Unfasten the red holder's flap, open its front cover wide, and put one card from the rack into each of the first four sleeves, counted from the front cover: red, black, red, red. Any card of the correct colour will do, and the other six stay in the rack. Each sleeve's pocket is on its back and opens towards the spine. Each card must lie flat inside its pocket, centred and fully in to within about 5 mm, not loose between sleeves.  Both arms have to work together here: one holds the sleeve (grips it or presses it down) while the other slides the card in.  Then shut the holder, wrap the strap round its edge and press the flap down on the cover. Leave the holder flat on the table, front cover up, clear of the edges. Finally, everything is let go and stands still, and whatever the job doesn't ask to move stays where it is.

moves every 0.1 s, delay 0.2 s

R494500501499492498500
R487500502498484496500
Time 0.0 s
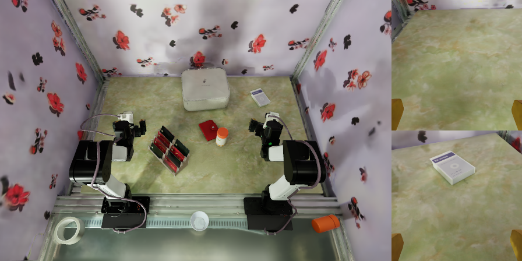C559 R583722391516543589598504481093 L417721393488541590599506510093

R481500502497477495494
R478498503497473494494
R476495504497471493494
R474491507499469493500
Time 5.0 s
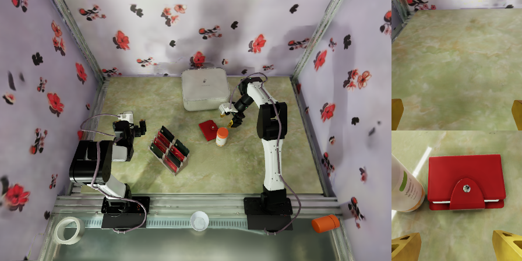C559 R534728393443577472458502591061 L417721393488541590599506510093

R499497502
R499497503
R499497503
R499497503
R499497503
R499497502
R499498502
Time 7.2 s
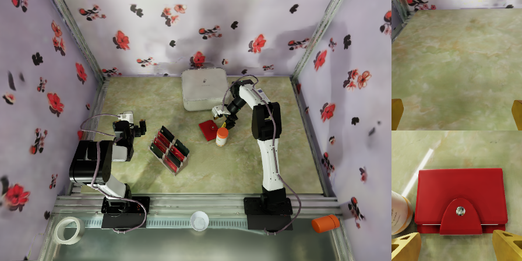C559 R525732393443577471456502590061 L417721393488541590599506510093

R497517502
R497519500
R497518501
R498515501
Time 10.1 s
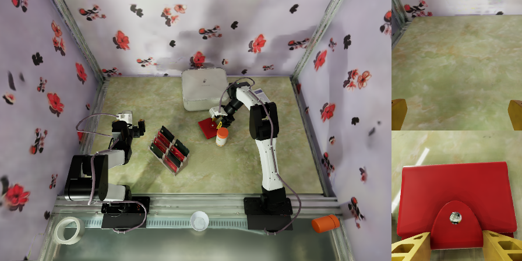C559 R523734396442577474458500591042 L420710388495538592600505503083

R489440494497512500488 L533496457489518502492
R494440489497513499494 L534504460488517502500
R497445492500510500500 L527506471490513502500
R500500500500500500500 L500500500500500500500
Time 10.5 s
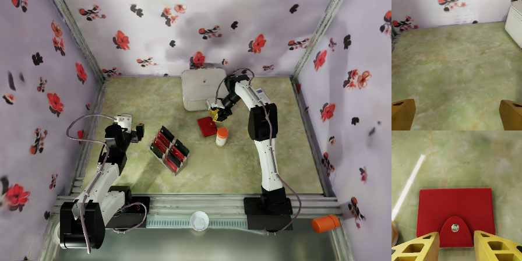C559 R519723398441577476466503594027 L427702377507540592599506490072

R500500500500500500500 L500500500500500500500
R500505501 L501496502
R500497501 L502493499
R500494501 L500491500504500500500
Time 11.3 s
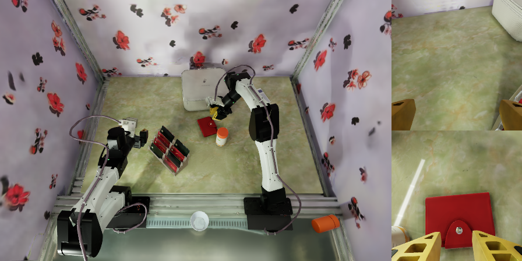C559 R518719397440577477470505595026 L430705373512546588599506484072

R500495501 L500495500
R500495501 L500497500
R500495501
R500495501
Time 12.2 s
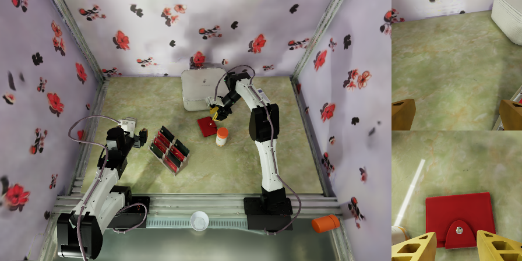C559 R518720396440576476470506595043 L430703373512544589599506484072

R511526510504497501510
R512527511504498500500
R512531509
R512535507501498499500
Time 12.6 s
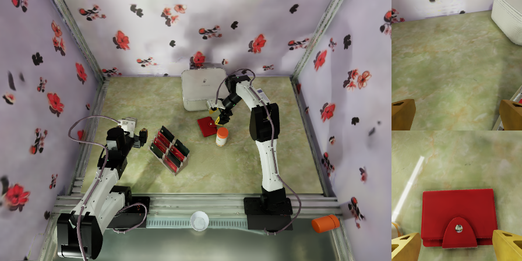C559 R519724397440577478466500594062 L430703373512544589599506484072

R511533507
R509534506
R507535503
R506535501497500498500
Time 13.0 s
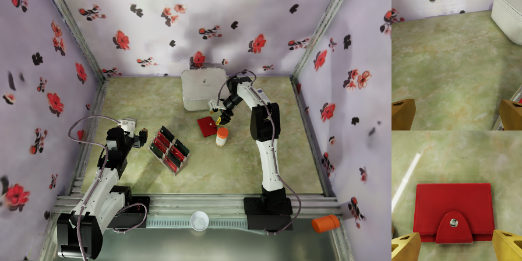C559 R520727399439577479465497593062 L430703373512544589599506484072

R505533501497500498500
R504532501498500498500
R504532500498500498500
R504530500497500498500
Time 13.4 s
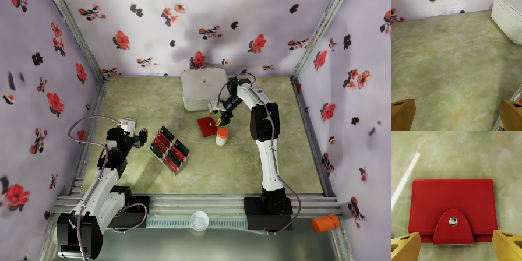C559 R520730399439577479464497593062 L430703373512544589599506484072

R505525502498500498500
R505523502498500498500
R505523502497500498500
R505523501497500498500
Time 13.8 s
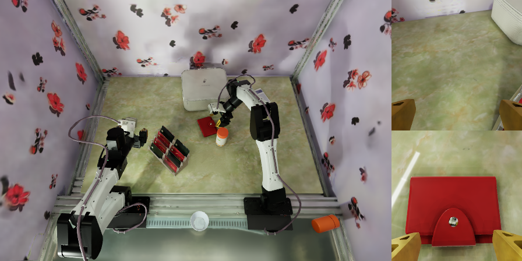C559 R521731398439577479464497593062 L430703373512544589599506484072

R505523501497501498500
R504518502
R503510502
R502504501
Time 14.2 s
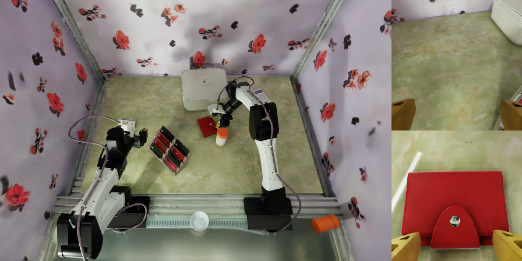C559 R521736398440577477464500593062 L430703373512544589599506484072

R502501501
R502501500
R502501500
hold
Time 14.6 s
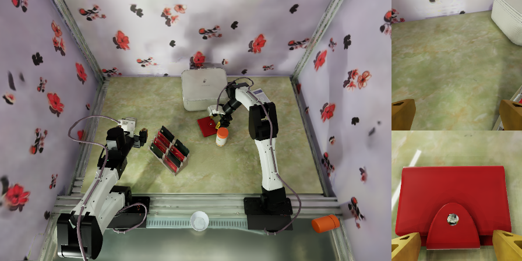C559 R521737399440577478464499593062 L430703373512544589599506484072

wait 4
R502503498
R504505498498500500500
R505507498497501499500
R504505499
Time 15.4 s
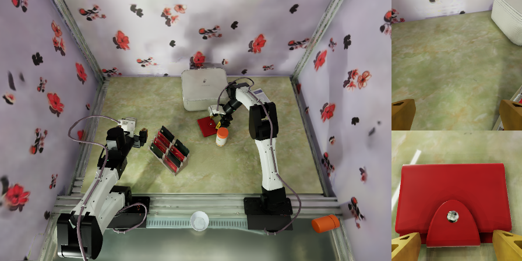C559 R522738399440577478465500594062 L430703373512544589599506484072

R502501499
R501498499
R500497499
R500497499
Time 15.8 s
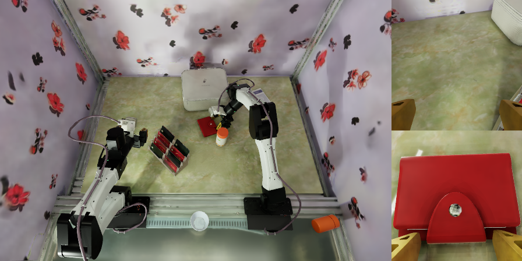C559 R523740398441577477465502594062 L430703373512544589599506484072

R500497499
R500497499
R500497499
R500497499
R500497499
R500498499
R500498499
R500498499
R500498499499500500491 L500500500500500500491
R500498500499500500491 L500500500500500500491
R500498501500500500482 L500500500500500500482
R499499502501500501482 L500500500500500500482
R500501501500500501482 L500500500500500500482
R500501501500500501483 L500500500500500500482
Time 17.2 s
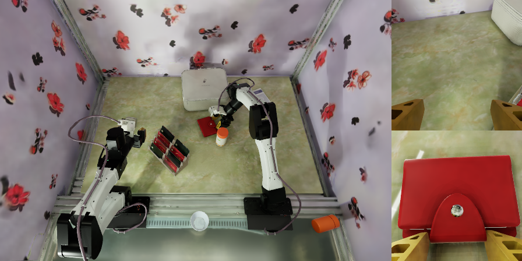C559 R523739398441577476465503594042 L430703373512544589599506484048

R500501501500500501491 L500500500500500500488
R500501501500500501491 L500500500500500500495
R499501501500500501491
hold
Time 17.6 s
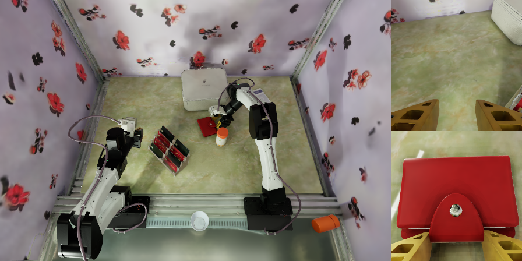C559 R523739398441577476465503594042 L430703373512544589599506484031

hold
R503496504500501500490
R507491508500503500490
R516489511500506500490 L510497489500504500500
R523489511500508500490 L520493478499508500500
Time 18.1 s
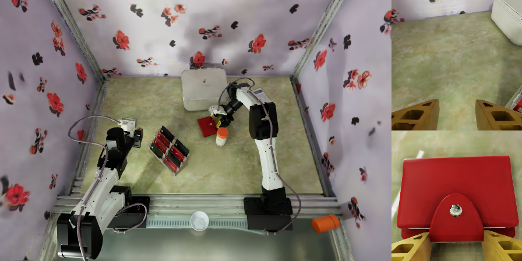C559 R523738400440577477466502594042 L430703373512544589599506484031

R527489510499510500490 L527490470498510500500
R519490506499507500490 L519497476496507500500
R522489502499508500490 L517504475493506501500
R526488499499509500490 L517507472492505502500
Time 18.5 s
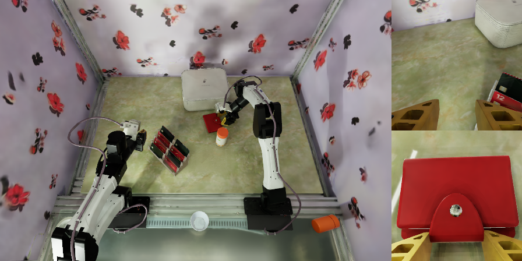C559 R531738403439577482473502596042 L438697367522539589596507474031

R533487498500512500490 L524505467492508502500
R529484501502510499490 L514502476494504500500
R534485499503511498490 L512502478494502500500
R535486497504511498490 L514505476493502501500
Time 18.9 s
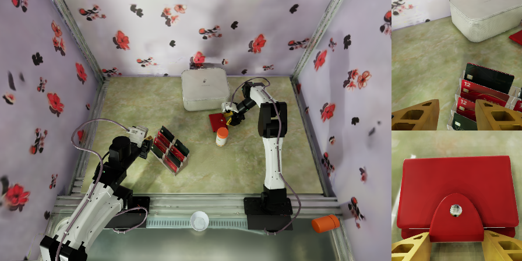C559 R539738403436575484481505598042 L447695358533542585592508460031

R539485492504512497490 L523504470493505501500
R532486497505510497490 L513503479494501501500
R530486492506510497490 L510503484495498501500
R526486485506510497490 L512507486495498501500
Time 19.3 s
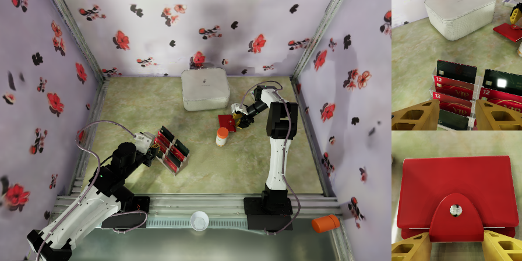C559 R553738399434575490494508600042 L458693347545544577584507447031

R529486477506511497490 L522508482495502501500
R526486484506510497490 L517508488495500501500
R520486485507509497490 L515509492496498502500
R513486482508508497490 L516508493497498501500
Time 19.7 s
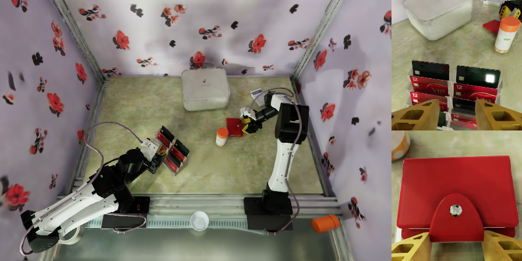C559 R561738390434575496504509599042 L465693340552547572579506439031

R511486474507508497490 L521509491497500501500
R511485473507508497490 L525507491497501500500
R510487472508508497490 L530505492498502498500
R505489469507506497490 L535503491499503497500
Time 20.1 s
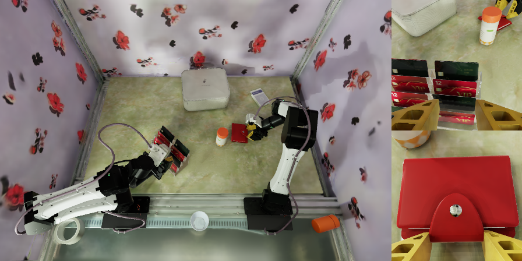C559 R565737380434575501512509599042 L472696335554551567575507434031

R501490465507505497490 L538502490499504496500
R500490476507504497490 L530499494499502496500
R496491476507502497490 L531501496499502495500
R493493474507499497490 L535504496499503495500
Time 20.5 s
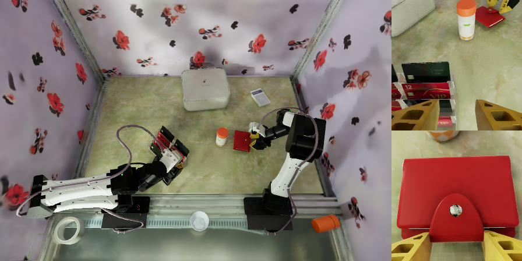C559 R565736369434575505517508598042 L482699330558554561568508427031

R489494465506498497490 L542508493498506495500
R491494475506498497490 L533505495498505495500
R488494477506496497490 L534510498498507495500
R484495476506493497490 L535513500498509494500
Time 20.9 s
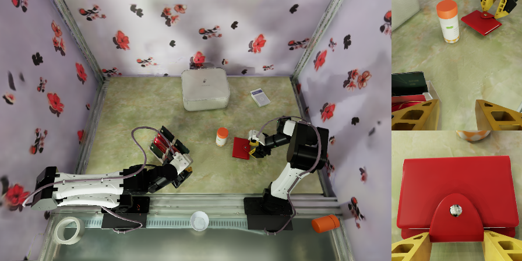C559 R563735357435576505517508598042 L492703327561556556563508423031

R478496466506491498490 L541523502497511496500
R482496474506492498490 L530521502498509497500
R481497477506491498490 L527523505499508497500
R477498477506490498490 L527525508499507496500
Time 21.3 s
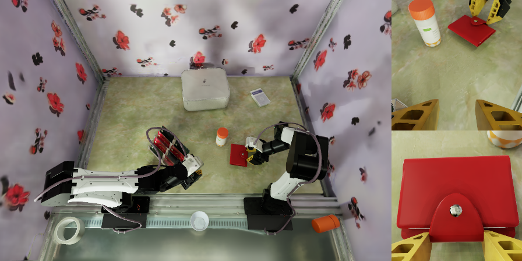C559 R557734348435576502511507599042 L502709327567557549556504418031

R471498470505488499490 L529537511499507498500
R479498478505491499490 L520532508499505499500
R484499486504495499490 L518527508499504498500
R486501490504497499490 L516522509500503497500
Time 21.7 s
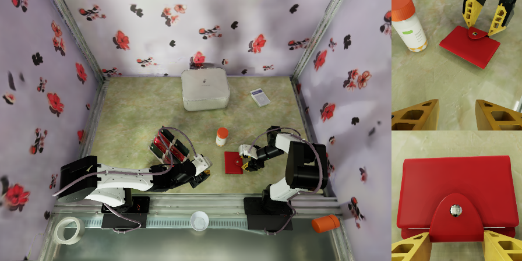C559 R550734340435576495499505600042 L511717329569557544552503415031

R485501488504497499490 L515526511
R486501490504498499490 L514525510
R489500494504499499490 L513517509
R491500496504499500490 L512511509500500497500
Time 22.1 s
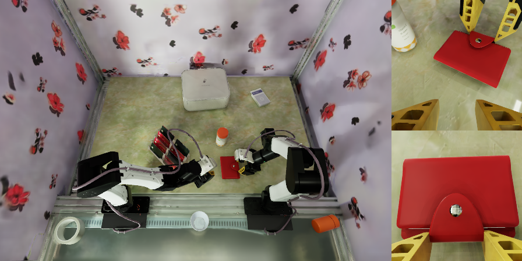C559 R546734336436576492494506600042 L515724331570557542550503413031

R493500497504500500490 L510507508500500497500
R494502497505500500490 L506505506
R493503497505500500490 L503505505
R493505497505499500490 L501506505
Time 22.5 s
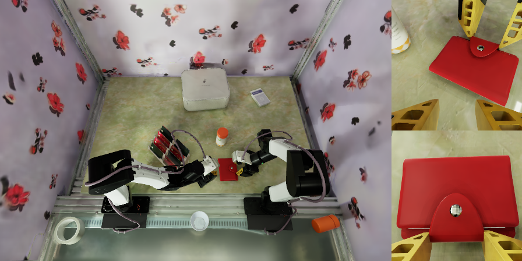C559 R544735334436576491493506600042 L518725332571556542550502413031

R494504499505500500490 L500507504
R495504501505500500490 L499508504
R497505501505500500490 L499508504
R497504501505500500490 L499507503
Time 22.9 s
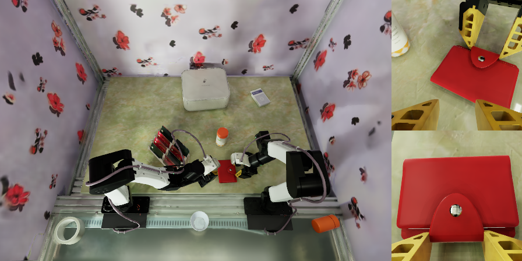C559 R543736333436577491493506600042 L519725332572555542549502413031

R497504500504500500490 L499505501
R497503500503500500490 L499502500
R498502500503500500490 L499502500
R498502499 L498503500
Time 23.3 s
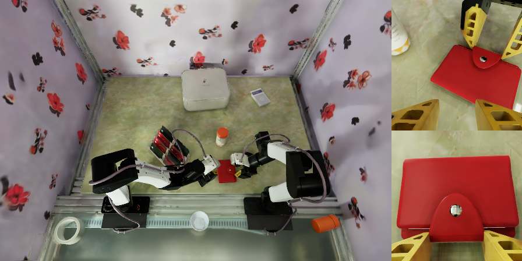C559 R543737334436577492493504600042 L519726333572555542550501413031

R498502499 L498503500
R498501500 L498503500
R498499502 L498503499
R499498503 L498503499
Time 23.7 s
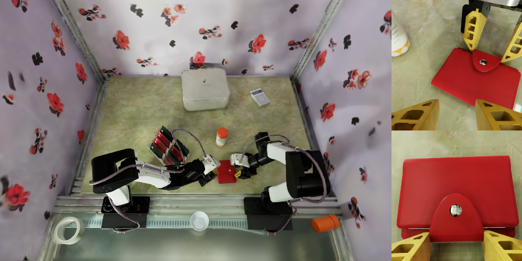C559 R543738333436577492492504600042 L519726333572555542550501413031

R500498502 L498502499
L498502499
L498502499
L498502500
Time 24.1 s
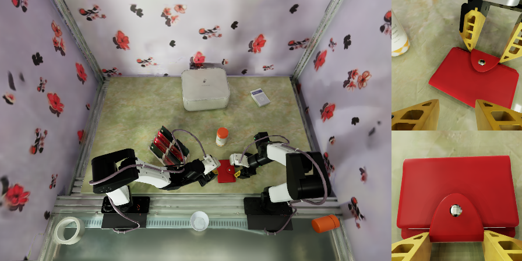C559 R542737334436577494493502600042 L519726333572555542550501413031

L498502500
R500501499500500500515 L507509500500500500491
R500502499500500500515 L515515501500500500491
R500502500500500500511 L516514501500501499483
L522504502501501497485
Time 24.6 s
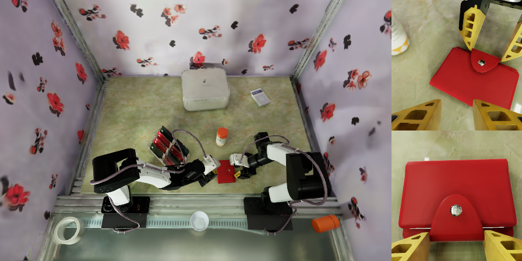C559 R542737333436577494493502600055 L519730333571557542550502413022

L528492503502501493488
L530491504502501492494
L525494502502501493500
L520494500501501495500
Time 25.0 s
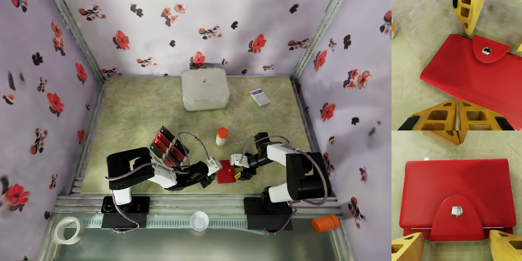C559 R542738334436577494493501600055 L522735334570559541550502413000

R499498500 L516493500501501495500
R497496500 L514494499501501495500
R497495499 L512497498501501496500
R496496500 L510499497501501497500
